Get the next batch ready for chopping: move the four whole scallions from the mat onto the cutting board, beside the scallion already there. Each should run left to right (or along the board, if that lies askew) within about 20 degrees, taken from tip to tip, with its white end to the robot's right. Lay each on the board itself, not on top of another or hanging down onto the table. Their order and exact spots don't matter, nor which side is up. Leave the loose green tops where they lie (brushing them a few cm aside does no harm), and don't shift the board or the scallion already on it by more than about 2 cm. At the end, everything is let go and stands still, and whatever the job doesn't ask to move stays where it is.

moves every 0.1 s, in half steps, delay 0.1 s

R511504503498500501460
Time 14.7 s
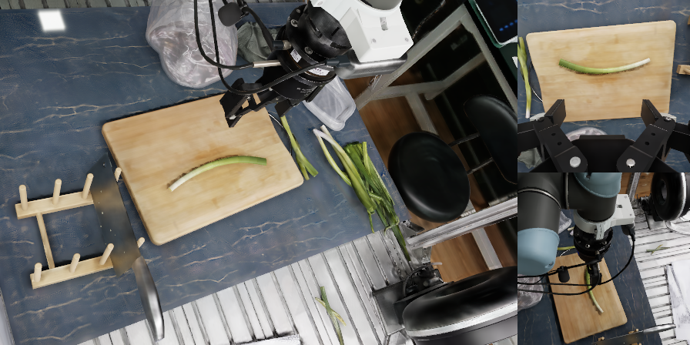C556 R558641345500600501591499542087

R523506506498498501460
R554518516498496501460
R582526525
R621538539498492501460
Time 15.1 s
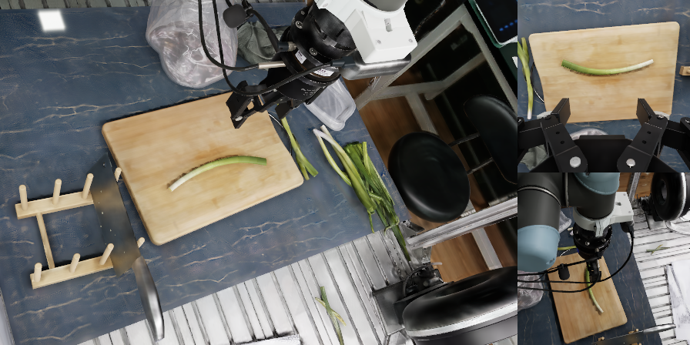C556 R561642345500600501591500542071

R650550547498488501460
R673558555500484500474
R687564559500482500477
R696566563500480500481
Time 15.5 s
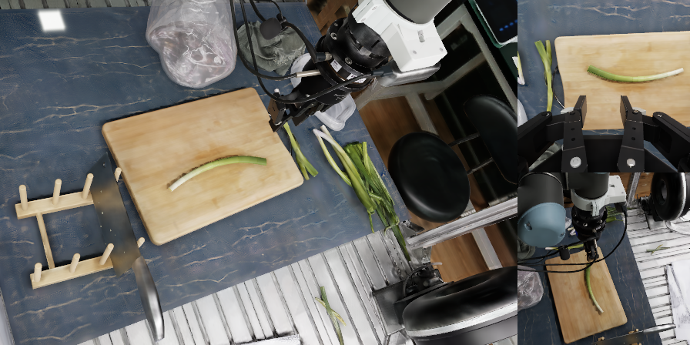C556 R577647350500600500589500546037

R699568564500480500493
R703568565500480500500
R703568563500482500500
R696582561500484500500
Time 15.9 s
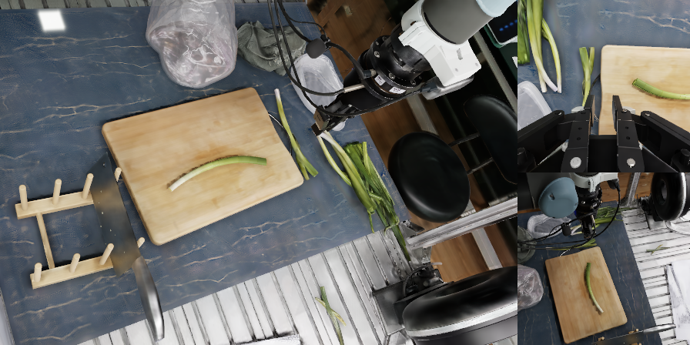C556 R601655358500600500584500554024

R687596559500486500500
R648612547500490500500
R612624535499494498500
R571610522
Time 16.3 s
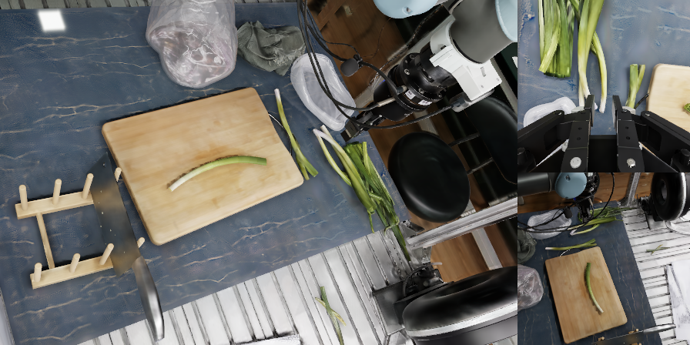C556 R623666365500600500581500559024

R539594514
R519564509
R510540506
R503522503
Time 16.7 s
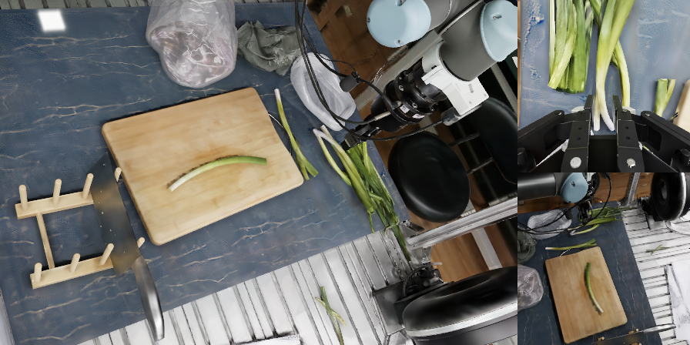C556 R629677367500600500580500559024

R502512501
R501508502
R501506502
R501504502
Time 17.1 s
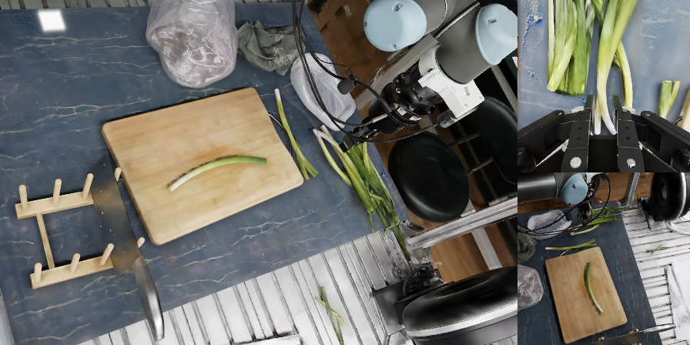C556 R630679367500600500580500559024

hold
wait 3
R500508500
R501516502
R501514502
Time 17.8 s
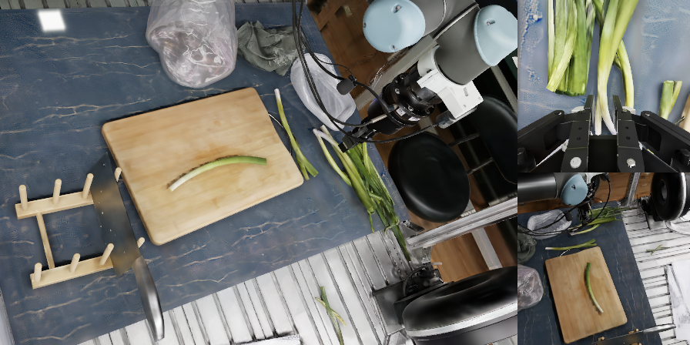C556 R630680367500600500580500559024

R502520501
R502522501
R502518501
R500522500
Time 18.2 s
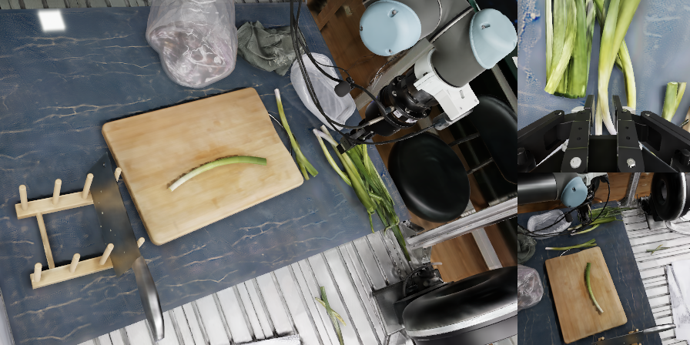C556 R630682367500600500580500559024

R500524500
R500520500
R500520500
R500518500
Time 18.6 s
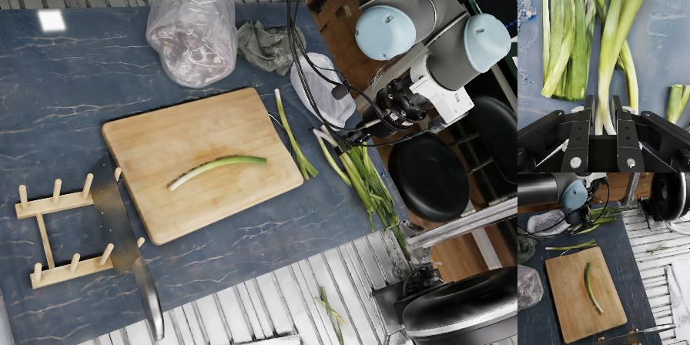C556 R630685367500600500580500559024

R500516500
R500514500
R500512500
R500512500
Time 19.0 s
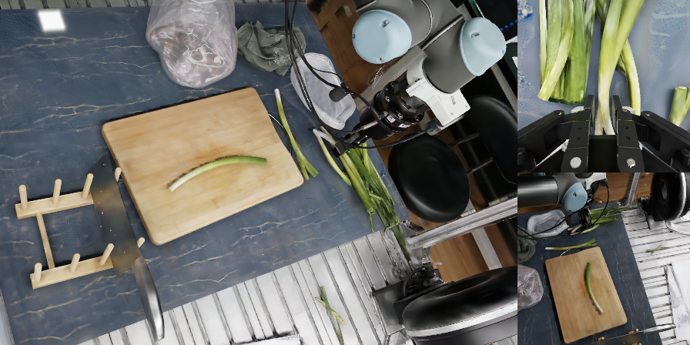C556 R630687367500600500580500559024

R500512500
R500512500
R499510498
R499510498
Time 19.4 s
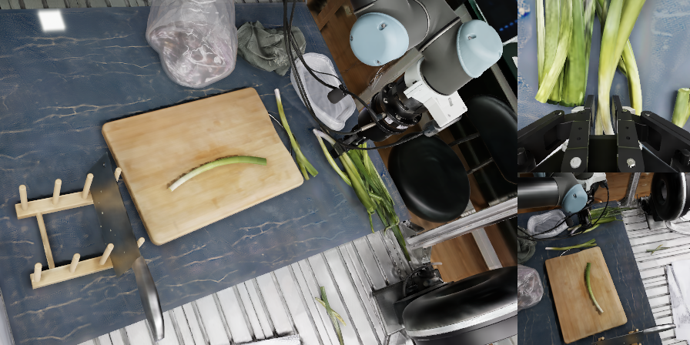C556 R630688367500600500580500559024

R499510498
R499510498
R500510500
R500510500
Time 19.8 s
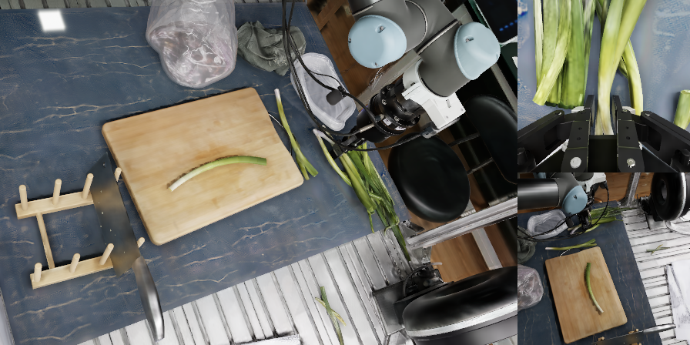C556 R630689367500600500580500559024

R498514501
R500500500
hold
R500498500
R498496501
R498496501
R498486501
R500474500
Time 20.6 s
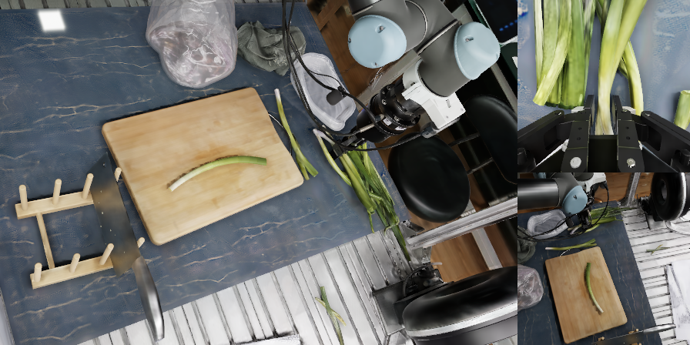C556 R630689367500600500580500559024

R502474499500500500476
R501476498498500501476
R501480498498500501476
R501486498
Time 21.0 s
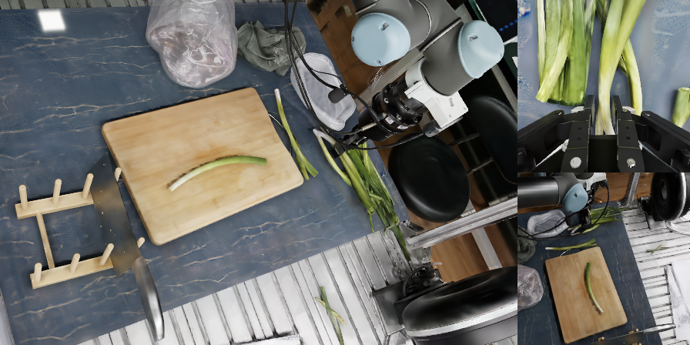C556 R630688368500600501580500559020

R499490498498500501485
R499490498500500500493
R499482498500500500493
R501472498500500500493
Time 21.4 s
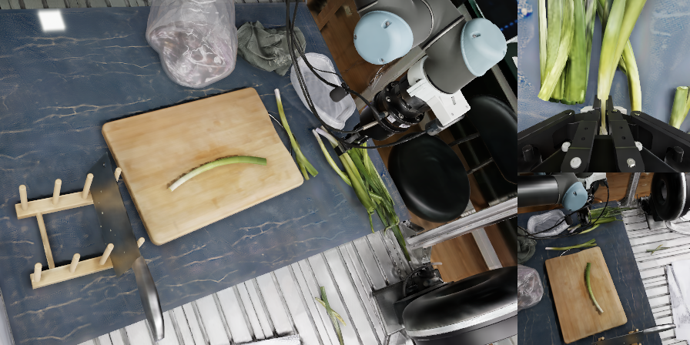C556 R630687368500600500580500559007

R499448498
R499426498
R478396488500490500493
R456374477500480500493
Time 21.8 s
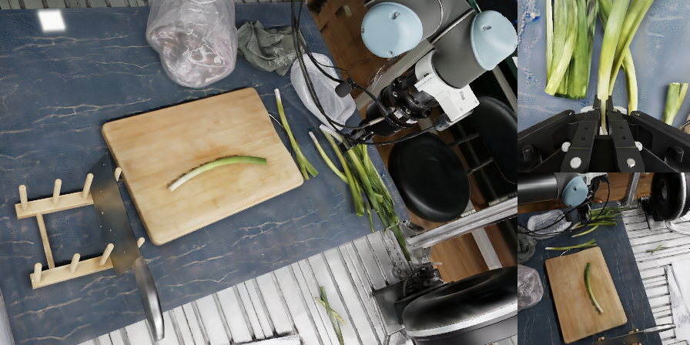C556 R630681367500600500580500559007

R414388454500458500493
R378410437500438500493
R349442422500416500493
R330468413500400500493
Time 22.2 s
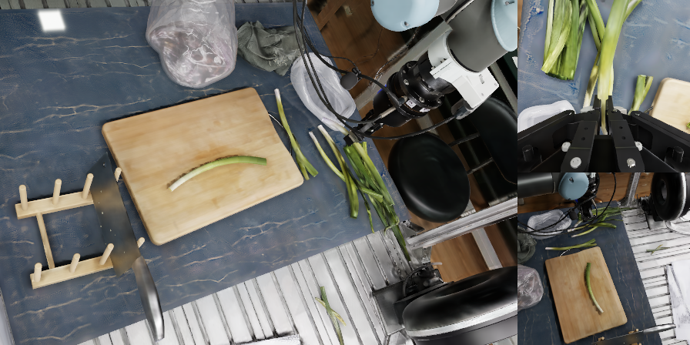C556 R622667363500600500571500571007

R319488410500386500493
R314498407500376500493
R314502407500372500493
R313502405500370500493
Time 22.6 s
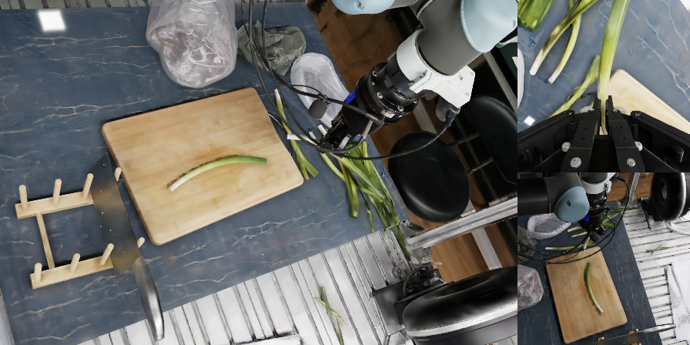C556 R601664352500600500532500595007

R313502405500374500493
R311504406502378499493
R314510407502390499493
R316518408502402499493
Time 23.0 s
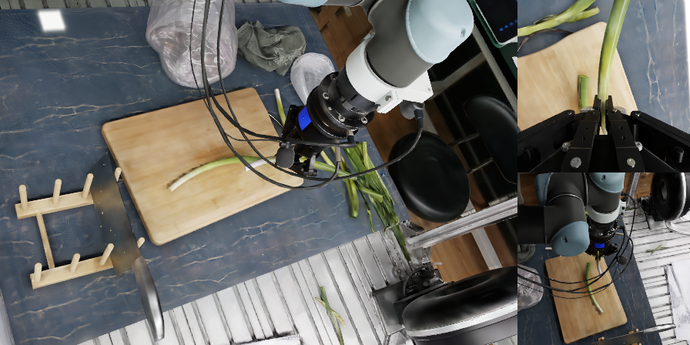C556 R579664340500600500480500598007

R346542425500428500493
R375564440500450500493
R418572461500470500493
R450570477500484500493
